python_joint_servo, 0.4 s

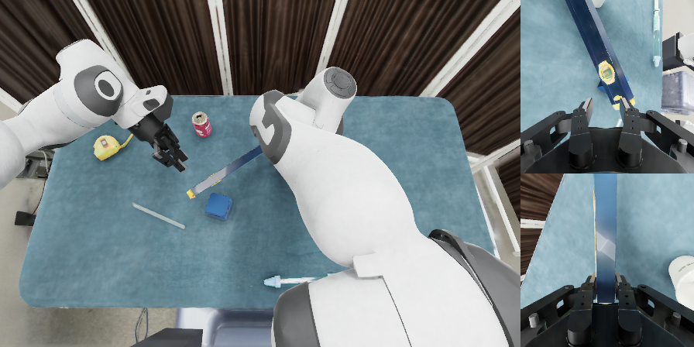R joints 35 33 -25 -108 42 147 -11, 665 -99 107, 20 20 -96, -76 -58 -29, 22. L joints 28 28 -25 -105 -17 105 37, 539 191 165, -37 -48 -80, -85 -17 50, 39. Camera 251 -23 853, 35 0 -94, 3 -100 1
right.servo_j([0.614, 0.584, -0.431, -1.888, 0.738, 2.570, -0.200])
right.gripper.move(0.022)
left.servo_j([0.481, 0.489, -0.441, -1.836, -0.293, 1.835, 0.653])
left.gripper.move(0.039)

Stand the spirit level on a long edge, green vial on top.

right.servo_j([0.658, 0.807, -0.549, -1.618, 0.525, 2.279, 0.144])
right.gripper.move(0.000)
left.servo_j([0.652, 0.385, -0.433, -2.103, -0.273, 2.044, 1.225])
